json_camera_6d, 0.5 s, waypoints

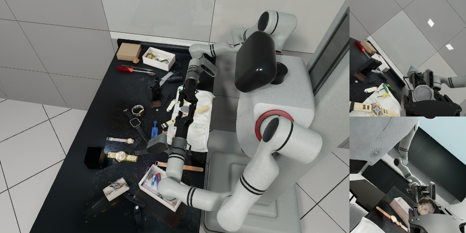R 48 -39 980, -18 80 -57, -75 -49 -45, 48. L 44 -21 965, 18 -80 57, 63 -35 -69, 58. Camera 966, 0 -58 -82
{"right": {"position": [0.048, -0.039, 0.980], "rotation": [0.638, -0.350, -0.686, -0.749, -0.488, -0.447], "gripper": 0.048}, "left": {"position": [0.044, -0.021, 0.965], "rotation": [-0.753, -0.483, -0.448, 0.635, -0.350, -0.689], "gripper": 0.058}}

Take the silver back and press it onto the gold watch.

{"right": {"position": [0.047, -0.046, 0.996], "rotation": [0.619, -0.250, -0.745, -0.764, -0.410, -0.497], "gripper": 0.038}, "left": {"position": [0.036, 0.010, 0.938], "rotation": [-0.753, -0.483, -0.448, 0.635, -0.351, -0.689], "gripper": 0.058}}
